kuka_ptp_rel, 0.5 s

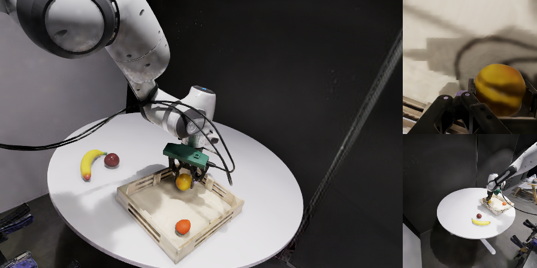R joints -14 58 7 -82 -10 140 -19, 702 -101 33, 0 0 -100, -30 96 0, 53. Camera 106 -480 578, 77 46 -44, 58 -79 20

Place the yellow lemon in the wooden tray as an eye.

PTP_REL {A1 0.10, A2 0.20, A3 -0.12, A4 0.30, A5 0.15, A6 -0.10, A7 -0.13}
GRIP(14.1)
